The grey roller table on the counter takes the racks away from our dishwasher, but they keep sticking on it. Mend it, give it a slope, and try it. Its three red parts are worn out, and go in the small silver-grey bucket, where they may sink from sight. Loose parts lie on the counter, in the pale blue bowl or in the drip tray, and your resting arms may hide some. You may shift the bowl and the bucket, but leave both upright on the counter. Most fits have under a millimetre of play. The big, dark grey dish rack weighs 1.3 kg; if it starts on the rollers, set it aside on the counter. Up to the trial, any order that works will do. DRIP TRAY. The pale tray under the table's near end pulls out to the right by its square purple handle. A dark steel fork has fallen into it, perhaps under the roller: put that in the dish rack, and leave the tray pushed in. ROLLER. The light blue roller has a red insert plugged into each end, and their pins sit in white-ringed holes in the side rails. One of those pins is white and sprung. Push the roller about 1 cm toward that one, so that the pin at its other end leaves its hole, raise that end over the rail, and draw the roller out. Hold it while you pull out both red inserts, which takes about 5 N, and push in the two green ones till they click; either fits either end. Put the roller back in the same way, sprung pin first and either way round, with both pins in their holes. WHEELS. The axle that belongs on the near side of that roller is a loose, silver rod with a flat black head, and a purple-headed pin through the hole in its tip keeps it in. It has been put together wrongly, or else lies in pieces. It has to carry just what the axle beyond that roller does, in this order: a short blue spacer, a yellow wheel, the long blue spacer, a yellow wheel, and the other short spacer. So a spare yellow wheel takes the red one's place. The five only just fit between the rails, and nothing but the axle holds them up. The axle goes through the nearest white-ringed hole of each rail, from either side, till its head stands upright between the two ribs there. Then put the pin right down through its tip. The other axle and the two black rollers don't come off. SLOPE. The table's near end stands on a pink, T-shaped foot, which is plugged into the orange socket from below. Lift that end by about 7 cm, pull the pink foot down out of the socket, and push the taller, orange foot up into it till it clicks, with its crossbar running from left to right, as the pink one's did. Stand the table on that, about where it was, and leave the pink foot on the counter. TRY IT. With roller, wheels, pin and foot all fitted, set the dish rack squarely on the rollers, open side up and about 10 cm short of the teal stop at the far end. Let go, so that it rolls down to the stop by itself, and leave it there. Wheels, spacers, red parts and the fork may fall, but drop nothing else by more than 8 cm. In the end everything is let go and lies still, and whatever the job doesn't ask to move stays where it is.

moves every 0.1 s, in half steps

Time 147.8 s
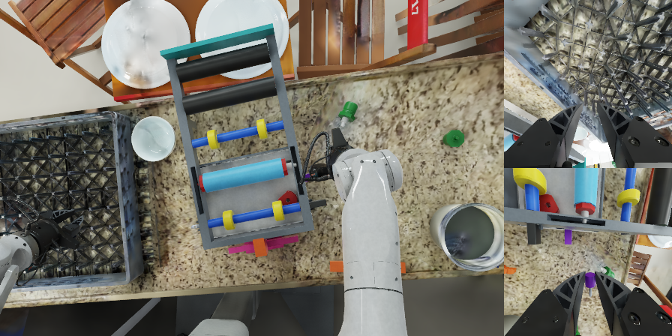C583 R524733258490598517473481594016e526635176 L358736220513595528409500542034e344636131

R370498472498474498490
R368498470498472498490
R370498471498472498490
R370498472498472498490
